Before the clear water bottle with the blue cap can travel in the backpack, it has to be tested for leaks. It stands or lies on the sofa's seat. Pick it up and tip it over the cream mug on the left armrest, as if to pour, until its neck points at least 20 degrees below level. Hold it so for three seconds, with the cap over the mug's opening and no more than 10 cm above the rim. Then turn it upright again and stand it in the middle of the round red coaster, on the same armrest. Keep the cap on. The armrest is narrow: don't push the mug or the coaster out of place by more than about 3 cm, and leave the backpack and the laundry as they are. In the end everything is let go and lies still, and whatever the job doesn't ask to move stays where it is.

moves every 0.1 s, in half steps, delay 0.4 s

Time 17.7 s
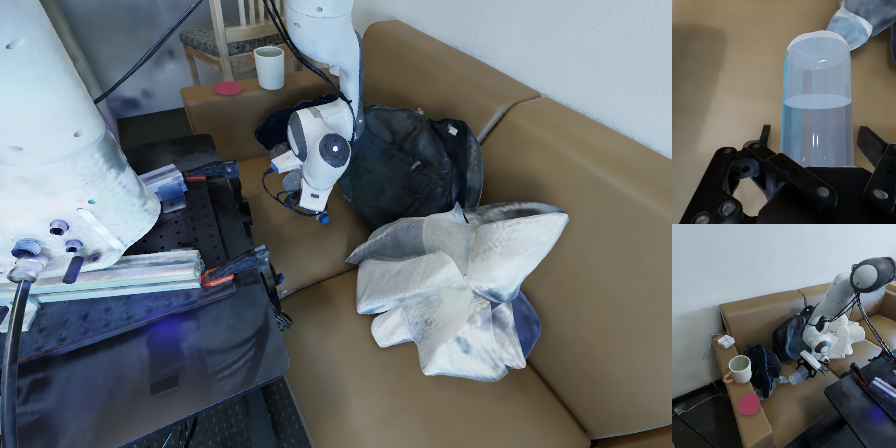C548 R479669430477586545580490560089e477504387

hold
hold
R502496498
hold
hold
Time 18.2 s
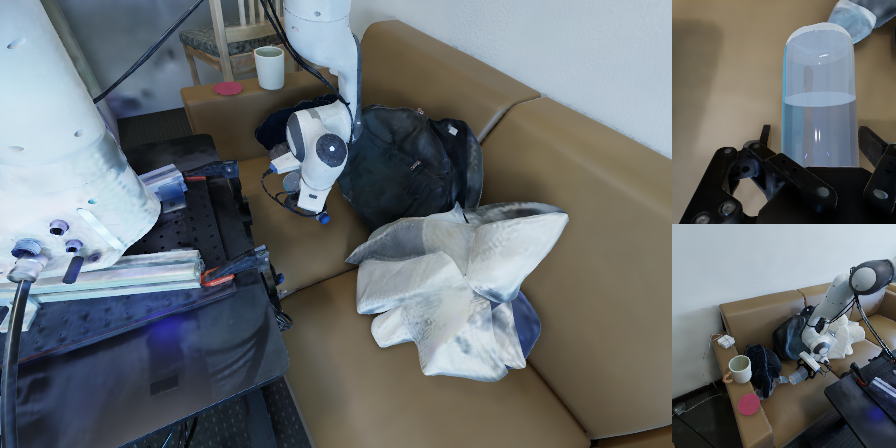C548 R479671430479587544581490558089e476505387

hold
hold
hold
R502492496
R504486494
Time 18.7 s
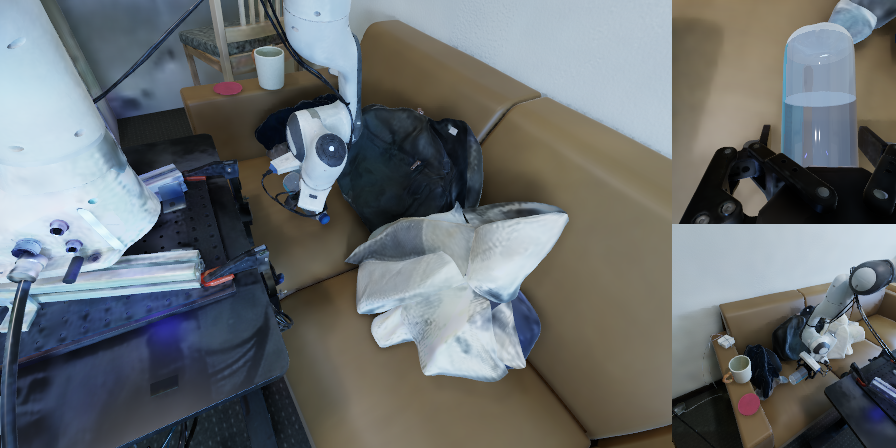C548 R480671430479587544580489559089e476505387

R502486494500500500460
R500486496500500500460
R498486496500500500460
R496486498500500500460
R496486498500500502460
R496486498500500502460
R496486498500498502460
R496488498500500502460
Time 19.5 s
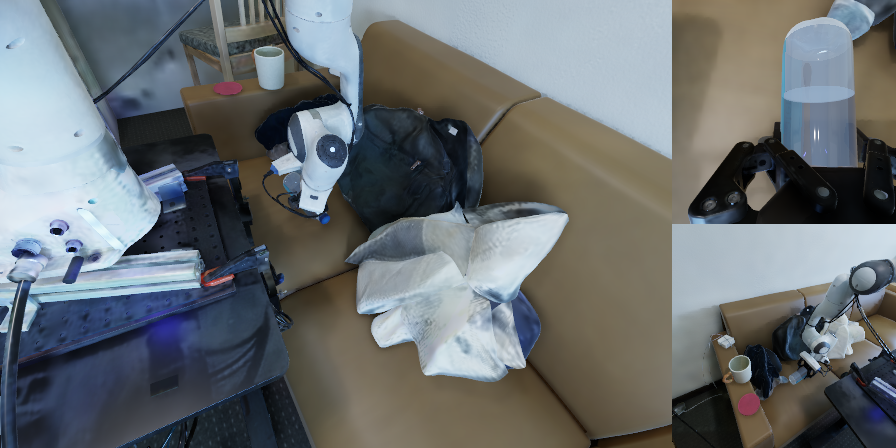C548 R481671429480587544581489558067e477505387

R498490500
R498492500
R500496502
hold
R498480504
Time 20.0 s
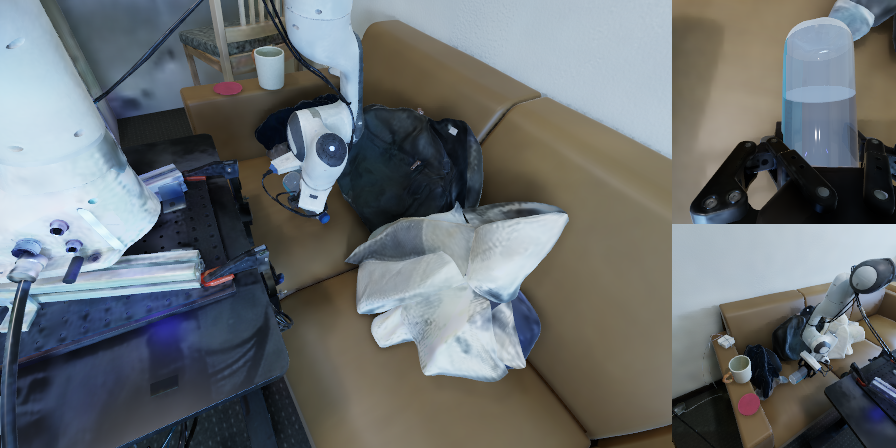C548 R480670429480587544580489558065e477504387

R496460506
R485420521504490496490
R475388535508482490490
R468382543513470483490
R462388545517464477490
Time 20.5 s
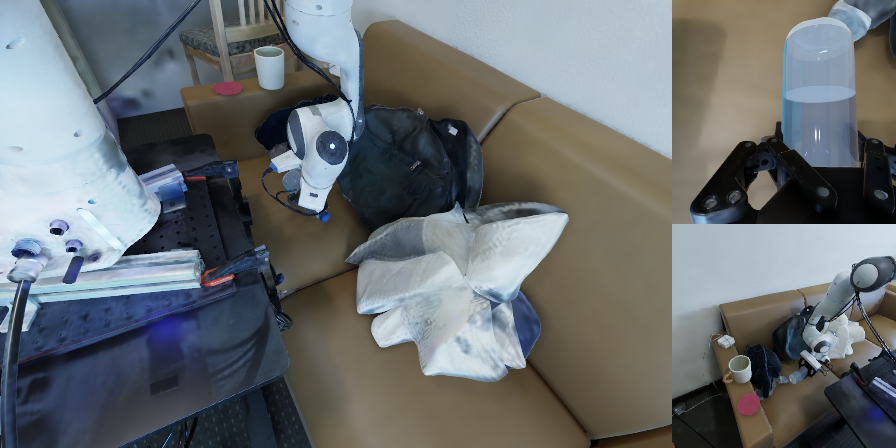C548 R480668429480587544580489558065e476502387

R458402546519460475490
R454416548521458477490
R452422554523458479490
R452426558525458481490
R454426560527460481490
